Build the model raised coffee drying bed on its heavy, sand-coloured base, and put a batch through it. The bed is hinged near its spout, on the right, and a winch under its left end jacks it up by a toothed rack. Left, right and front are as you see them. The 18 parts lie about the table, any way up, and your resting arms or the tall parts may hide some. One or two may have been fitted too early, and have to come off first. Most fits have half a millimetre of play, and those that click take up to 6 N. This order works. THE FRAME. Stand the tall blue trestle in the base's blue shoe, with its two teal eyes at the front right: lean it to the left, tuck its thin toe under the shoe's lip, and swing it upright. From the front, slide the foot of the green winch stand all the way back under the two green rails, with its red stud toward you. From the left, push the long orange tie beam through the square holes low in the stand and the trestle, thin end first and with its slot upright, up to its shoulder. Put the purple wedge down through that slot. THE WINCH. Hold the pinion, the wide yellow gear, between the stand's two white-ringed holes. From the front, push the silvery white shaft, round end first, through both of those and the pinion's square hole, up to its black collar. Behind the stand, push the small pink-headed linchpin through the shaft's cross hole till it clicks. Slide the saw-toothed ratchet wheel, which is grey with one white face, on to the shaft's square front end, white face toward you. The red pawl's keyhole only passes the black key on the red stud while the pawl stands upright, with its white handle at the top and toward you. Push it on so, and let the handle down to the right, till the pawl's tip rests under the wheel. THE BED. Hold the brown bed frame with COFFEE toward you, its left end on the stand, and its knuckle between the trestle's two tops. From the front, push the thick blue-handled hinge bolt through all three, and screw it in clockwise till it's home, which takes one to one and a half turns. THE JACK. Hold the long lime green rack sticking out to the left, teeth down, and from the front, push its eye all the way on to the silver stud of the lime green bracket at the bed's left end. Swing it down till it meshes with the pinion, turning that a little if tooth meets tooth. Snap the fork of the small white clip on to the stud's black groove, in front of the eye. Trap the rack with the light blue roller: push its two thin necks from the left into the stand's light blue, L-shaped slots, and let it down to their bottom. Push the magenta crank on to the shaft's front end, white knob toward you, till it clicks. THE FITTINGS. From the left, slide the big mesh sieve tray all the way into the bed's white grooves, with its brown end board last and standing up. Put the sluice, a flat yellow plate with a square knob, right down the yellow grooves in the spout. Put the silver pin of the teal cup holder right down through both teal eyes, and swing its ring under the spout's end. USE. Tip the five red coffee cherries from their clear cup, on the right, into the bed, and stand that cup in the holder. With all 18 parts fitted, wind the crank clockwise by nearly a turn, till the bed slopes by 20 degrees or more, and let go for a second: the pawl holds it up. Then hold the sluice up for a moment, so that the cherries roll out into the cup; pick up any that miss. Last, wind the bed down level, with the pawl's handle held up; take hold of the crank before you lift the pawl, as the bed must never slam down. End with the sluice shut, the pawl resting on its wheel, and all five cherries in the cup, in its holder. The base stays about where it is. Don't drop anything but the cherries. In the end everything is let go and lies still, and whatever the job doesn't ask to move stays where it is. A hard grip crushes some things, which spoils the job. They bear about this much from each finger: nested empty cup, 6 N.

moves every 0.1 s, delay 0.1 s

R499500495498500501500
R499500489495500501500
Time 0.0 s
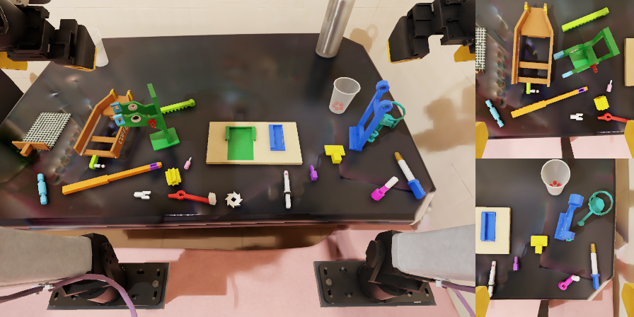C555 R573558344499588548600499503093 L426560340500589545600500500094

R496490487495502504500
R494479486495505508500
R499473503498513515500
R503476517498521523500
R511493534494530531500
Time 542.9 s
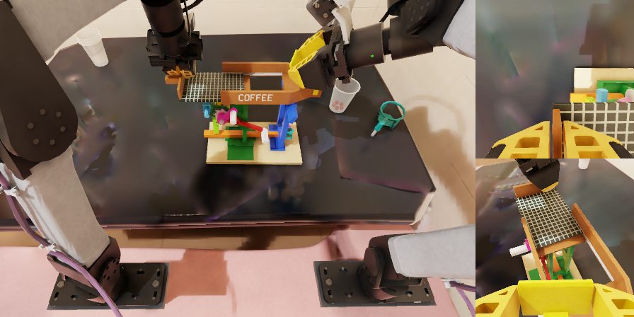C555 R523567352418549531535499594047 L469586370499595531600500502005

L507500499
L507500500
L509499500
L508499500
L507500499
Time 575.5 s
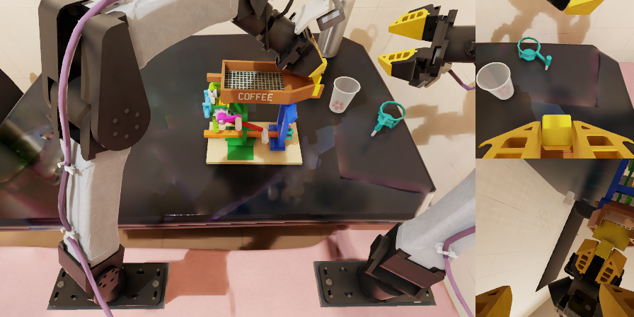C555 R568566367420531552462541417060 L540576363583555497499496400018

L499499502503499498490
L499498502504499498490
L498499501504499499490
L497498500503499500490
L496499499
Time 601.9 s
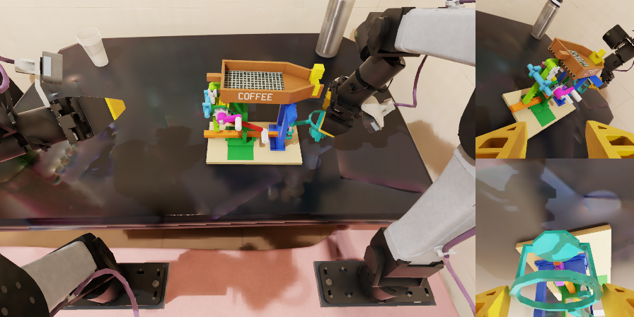C555 R550611358468594512471503404062 L446576335576516563560444442037

R500512499
R500513498
R500513497499502500490
R500512497
R500510497
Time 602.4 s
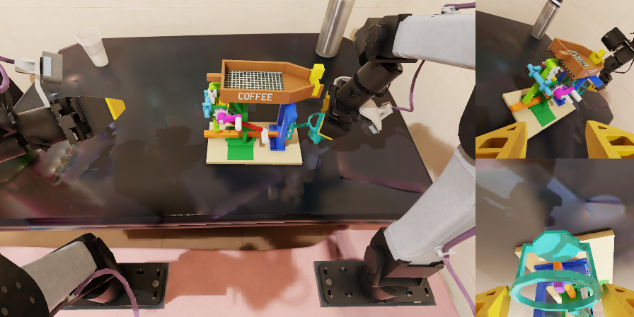C555 R550613358468594513472504404062 L446576335576516563560444442037

R501508497
R501508497
R500506497
R500504497
R500502498
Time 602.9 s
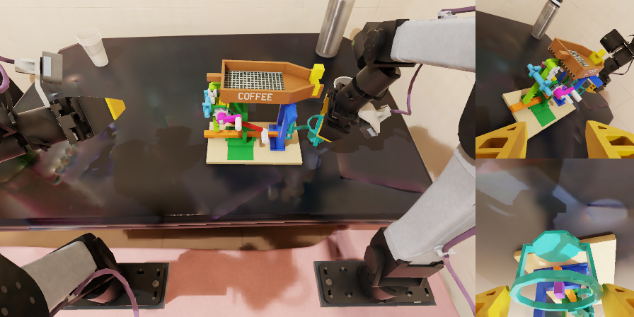C555 R550615358468594513471504404062 L446576335576516563560444442037

R500501498
R500501498
R500501496498496500490
R500500495498492500490
R499500499499488500490
R499500502498483500490
R498500504498481499490
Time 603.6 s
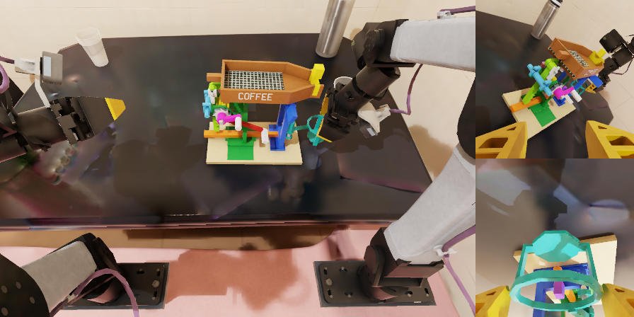C555 R550615359467594512476504403062 L446576335576516563560444442037

R497500504498480499490
R496500506499483499490
R497499508499486500490
R499499506499490500490
R499499504500493499490
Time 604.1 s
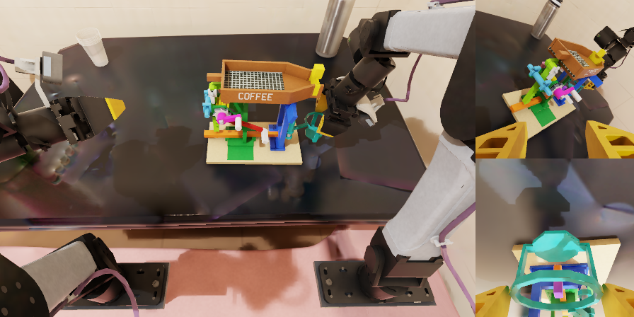C555 R549615362465594505491502400062 L446576335576516563560444442037

R500499503501495499490
R500499502501496499490
R500499502501496499490
R500499502501496499490
R500499502501496499490
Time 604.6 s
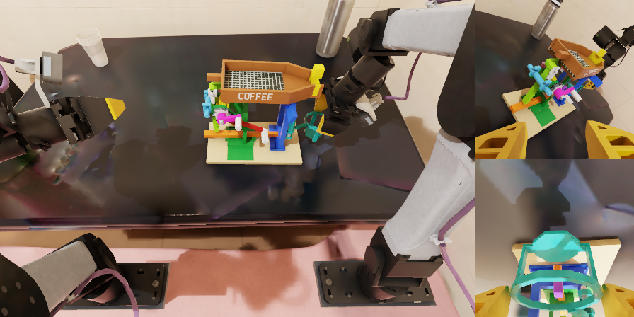C555 R549615362465593505493503400062 L446576335576516563560444442037

hold
hold
hold
hold
hold
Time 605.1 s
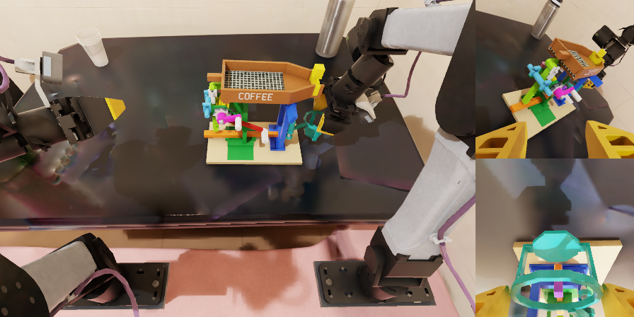C555 R548615363465594505496503400062 L446576335576516563560444442037

R500499498499501500490
R499499497498501500490
R500500498
R501501499499501500490
R501501499500501500525
R500501499500501500525
R500501499500501500522
hold
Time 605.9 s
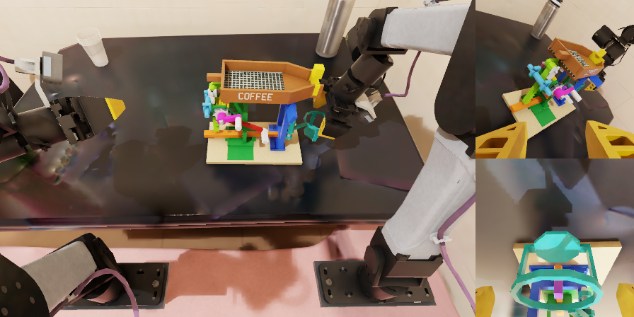C555 R549615363466594504496503400086 L446576335576516563560444442037

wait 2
R500498496499500501500
R501496493497500501500
R503490490496500501500
R505484487495500501500
R508473486495499501500
R511463488496499501500
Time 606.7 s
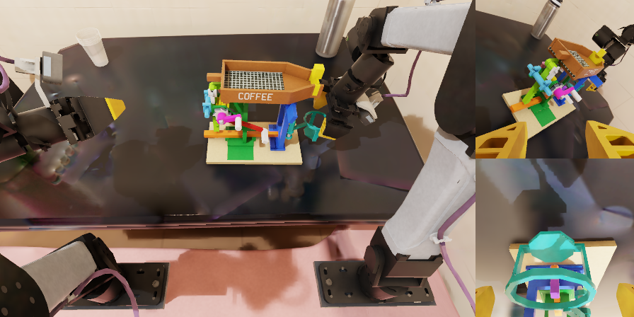C555 R549614361466594502496500400086 L446576335576516563560444442037

R511456494502495503500
R509454497506491504500
R507457499511485506500
R505459500515481508500
R504460501520475510500
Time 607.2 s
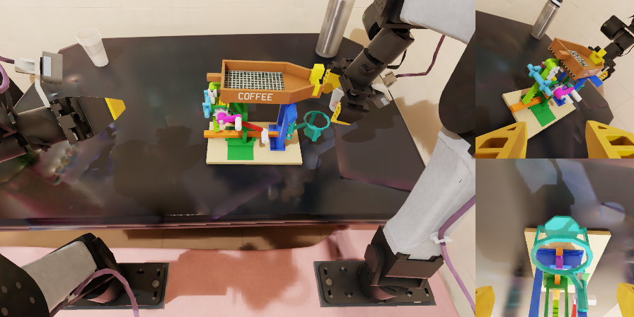C555 R554603365464593506507509401086 L446576335576516563560444442037

R503459502525471511500
R504457504531468510500
R505456505535467510500
R507457507537468508500
R507460509538469506500
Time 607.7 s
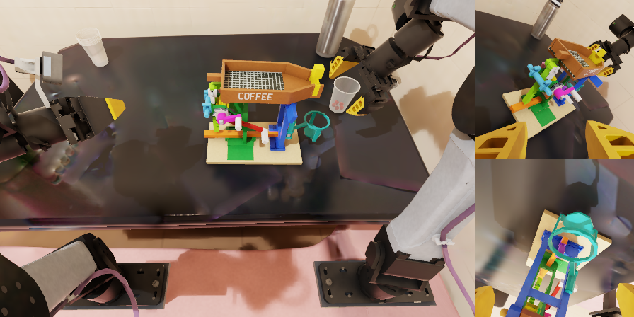C555 R558595367452586516536536414086 L446576335576516563560444442037

R506463513540470504500
R506465515543470502500
R509468517545471500500
R511471516545472499500
R513475517548472497500
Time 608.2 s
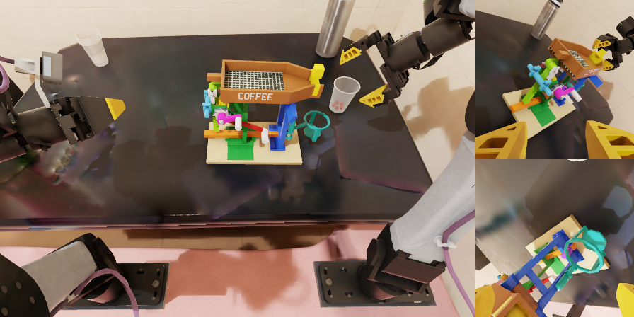C555 R563590371442576531558564449086 L446576335576516563560444442037

R515478519551471495500
R518483520553471492500
R522486521556471489500
R525493521558472486500
R528499521561472483500
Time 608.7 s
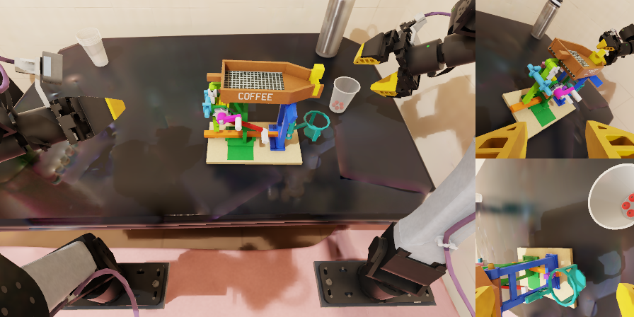C555 R572590376437561548572569506086 L446576335576516563560444442037

R530509518559474482500
R532516515558476480500
R529517511555480480500
R525515508552483480500
R519511508547486482500
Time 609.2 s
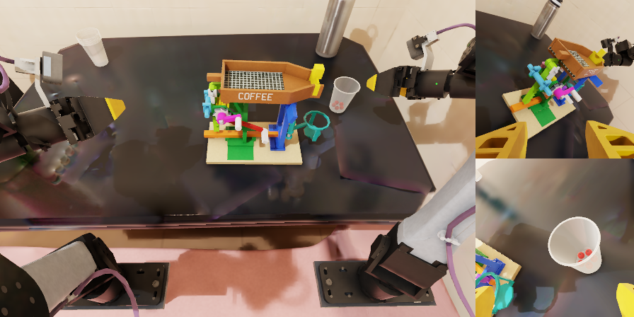C555 R584602380435544562576536554086 L446576335576516563560444442037

R515508508543488483500
R507506510533491488500
R501504511525494492500
R492500513518495496500
R485498514513495499500
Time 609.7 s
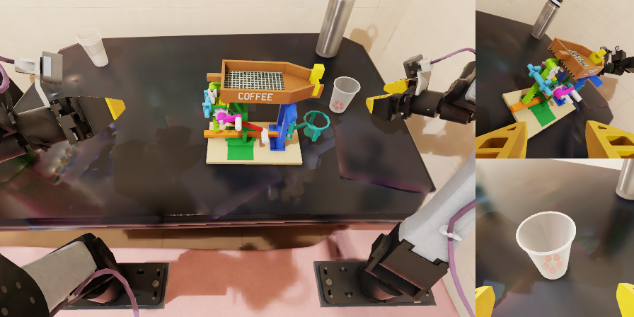C555 R588610382437534570575505566086 L446576335576516563560444442037

R481497511509495502500
R479497507506495504500
R487497502504496504500
R493496501504497503500
R497495500504498503500
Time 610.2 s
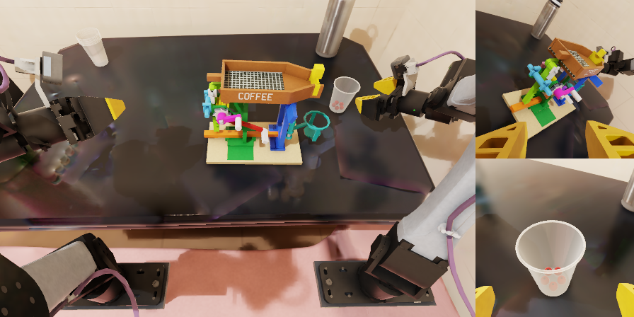C555 R583611385435531569573502568086 L446576335576516563560444442037

R497495499503498503500
R496496498503497503500
R496496498503497503500
R496496498502497503500
R496497498502498503500
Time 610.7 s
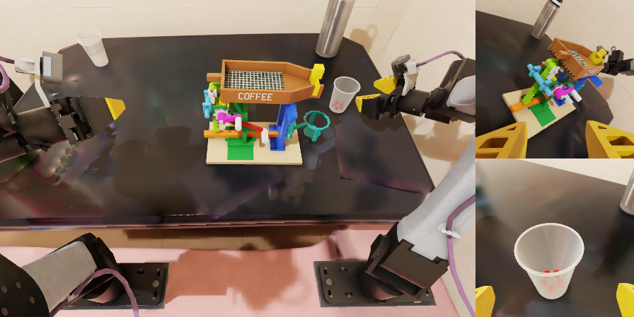C555 R583610386434529569573501569086 L446576335576516563560444442037

R498498498
R499499499
hold
hold
hold
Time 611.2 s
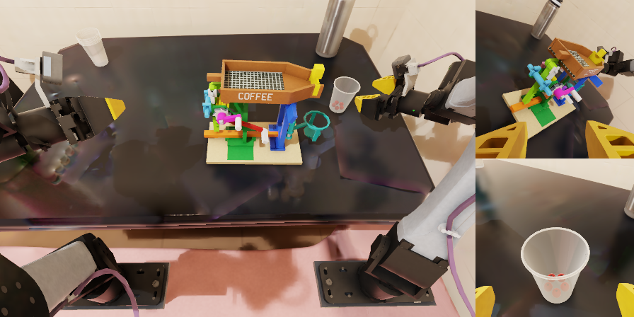C555 R582610385432527569572502570086 L446576335576516563560444442037

hold
R501499504
R500498507501502499500
R496499511
R492500514
R489504515
R489508516
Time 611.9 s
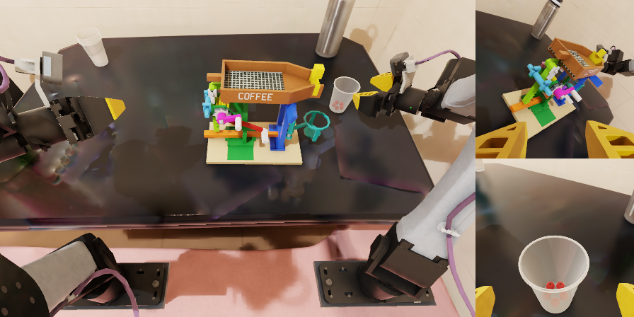C555 R579609388431525568571502571086 L446576335576516563560444442037

R491509516499503498500
R492508517499503497500
R493507517499504497500
R493506518500504497500
R494505518500504497500
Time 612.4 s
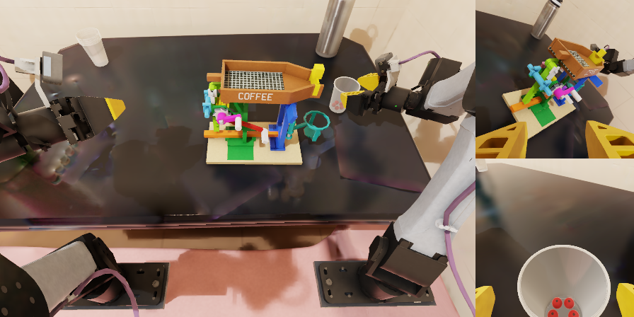C555 R573613392430525567570504572086 L446576335576516563560444442037

R494504516501503497500
R498502514501503496500
R503498512502503496500
R506496511502504496500
R506496511502504496500
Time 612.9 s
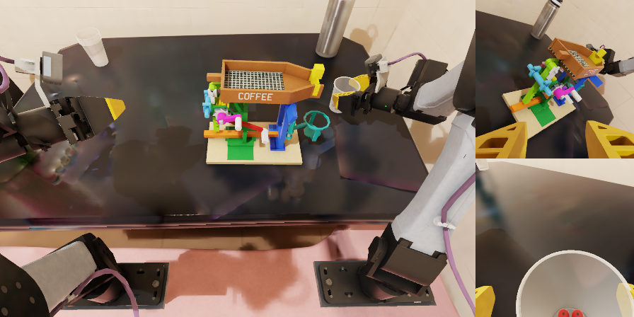C555 R570615393429526566569506572086 L446576335576516563560444442037

R507496511502504496500
R506496510502504496500
R505496509502503496500
R503498506501502497500
R501498503
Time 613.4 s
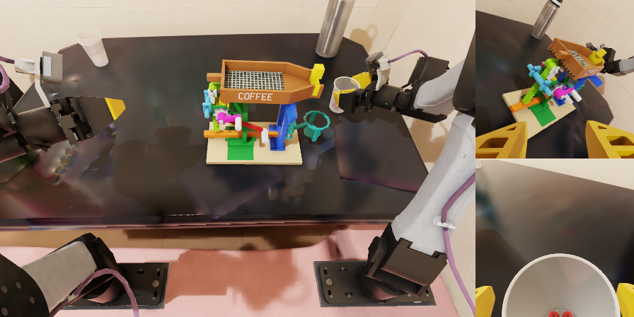C555 R571614396432527568571502570086 L446576335576516563560444442037

hold
hold
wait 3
R498499499
R498499499501499500495
R499499499501499500495
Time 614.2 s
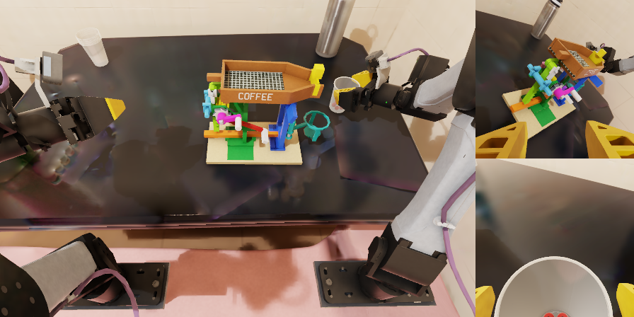C555 R571614396433527569572502570085 L446576335576516563560444442037

R499499499501499500495
R499499499500500500495
R500499499500500500495
R500499499500500500495
R500499499500500500495
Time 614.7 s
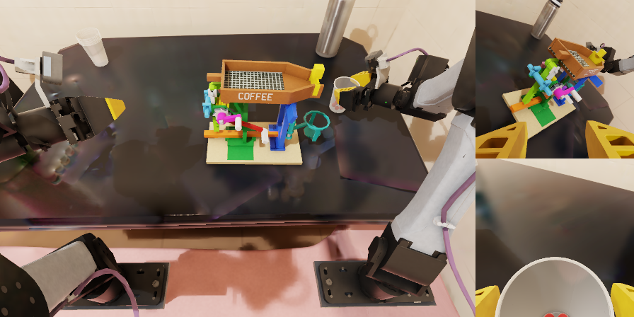C555 R571614396433527569572502570076 L446576335576516563560444442037

R499499499500500500495
R499499499500500501495
hold
hold
hold
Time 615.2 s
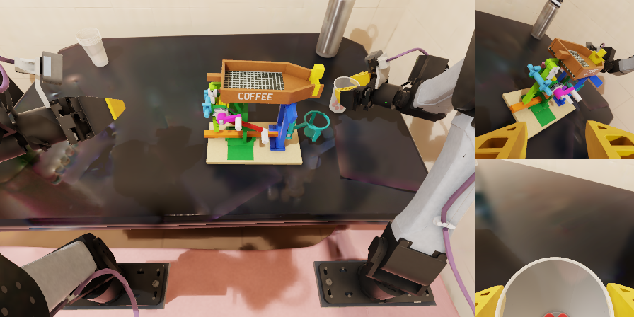C555 R571614396433527569572502570069 L446576335576516563560444442037

hold
hold
hold
hold
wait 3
R500499500501499500495
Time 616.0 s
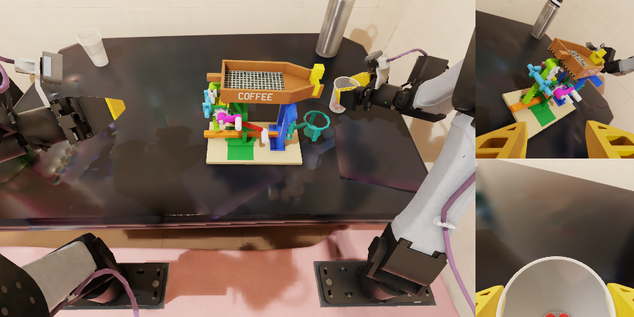C555 R571614396433527569572502570069 L446576335576516563560444442037

R500499500500499500495
R500499500500499500495
hold
hold
hold
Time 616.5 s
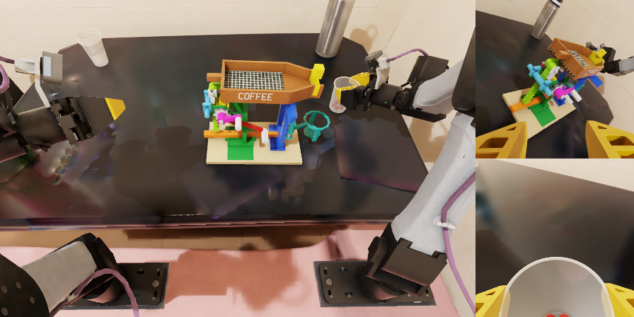C555 R571614396432527569572502570063 L446576335576516563560444442037

hold
hold
hold
hold
R501499501
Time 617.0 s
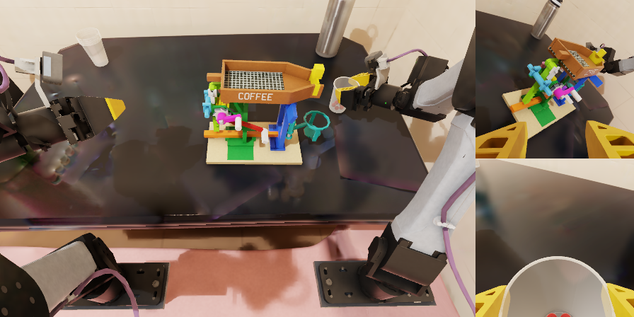C555 R571614396432527568571503570063 L446576335576516563560444442037

R501499501
hold
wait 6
R500500500500500500506
R500500500500500500505
hold
